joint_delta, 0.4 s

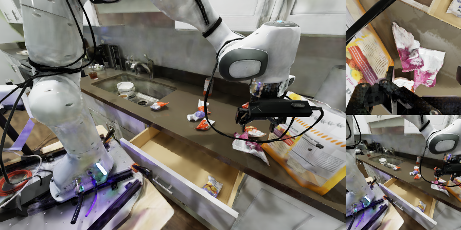R joints -9 19 -33 -117 22 143 -89, 487 -412 138, 18 -9 -98, -55 82 -18, 88. Camera -8 -485 481, 56 60 -57, 73 -68 0

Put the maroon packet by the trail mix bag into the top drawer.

R488531508534509490489501
